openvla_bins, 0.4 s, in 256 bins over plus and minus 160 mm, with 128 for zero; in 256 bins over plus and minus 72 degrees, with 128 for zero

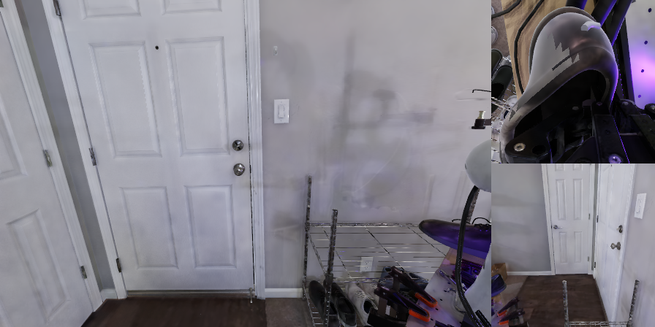R 769 255 526, -11 98 13, -83 -2 -56, 7. Camera 499, -4 -97 -26

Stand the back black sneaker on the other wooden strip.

128 128 128 128 128 128 0
